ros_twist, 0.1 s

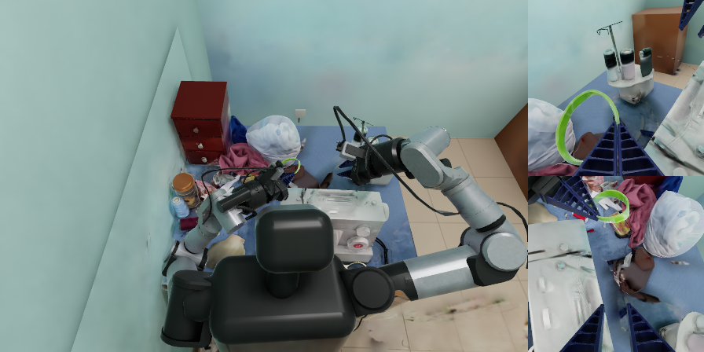R 365 -224 395, 37 52 -77, 92 -33 21, 25. L 397 -82 339, 57 -80 -22, -82 -55 -12, 3. Camera -159 40 1179, 55 -2 -83, -6 -100 -1

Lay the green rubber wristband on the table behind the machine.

right_twist: {linear: {x: -0.007, y: 0.007, z: -0.005}, angular: {x: -0.09, y: 0.04, z: -0.02}}
right_gripper: {position: 0.024}
left_twist: {linear: {x: -0.140, y: -0.208, z: 0.022}, angular: {x: 0.43, y: 0.16, z: -0.49}}
left_gripper: {position: 0.000}
